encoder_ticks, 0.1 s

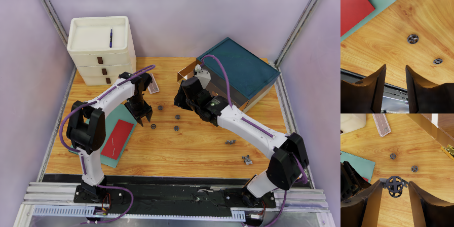R joints 43 89 75 -24 19 45, 344 -24 209, 77 28 -58, 2 -91 -41, 44. L joints -24 110 89 -68 0 -62, 305 139 86, 1 1 -100, 62 -78 0, 30. Camera -164 1 957, 51 2 -86, 3 -100 -1
2543,3059,2896,1777,2265,2554,44,1778,3303,3057,1274,2043,1338,30

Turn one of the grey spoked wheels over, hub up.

2473,3113,3012,1644,2257,2653,38,1771,3305,3097,1243,2048,1359,30
